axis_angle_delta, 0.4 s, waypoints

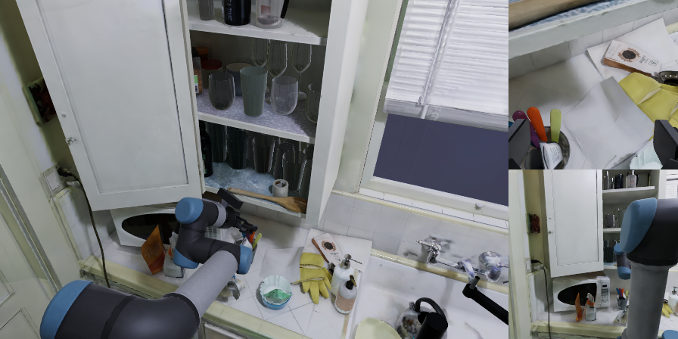R 440 -256 344, 32 -69 -64, -91 -42 0, 85. Camera -410 -16 1192, 78 -24 -58, -30 -96 1

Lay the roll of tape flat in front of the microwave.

position: 5.5 -10.5 10.4; rotation: -0.01 -0.02 1.00 2.7; gripper: 8.5
